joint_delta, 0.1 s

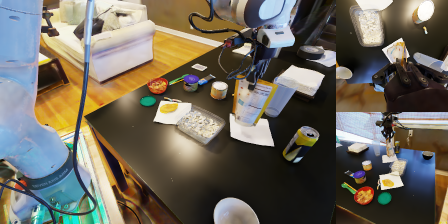R joints -8 28 -2 -92 0 124 68, 691 -121 223, 6 -4 -100, 98 21 5, 21. Camera 141 -406 573, 40 64 -66, 84 -55 -2

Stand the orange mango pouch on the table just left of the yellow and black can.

R467507500528529469470479
